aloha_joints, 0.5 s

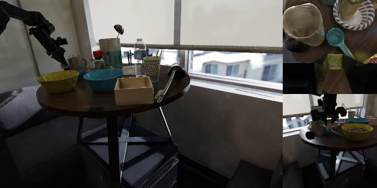R joints 36 140 130 -64 21 49, 471 262 90, 42 -15 -89, -29 -96 3, 24. Camera -6 -608 253, 74 56 -38, 59 -81 -5
[0.624, 2.442, 2.273, -1.123, 0.375, 0.855, 0.28]

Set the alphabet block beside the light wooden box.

[0.573, 2.251, 1.997, -1.019, 0.358, 0.795, 0.00]
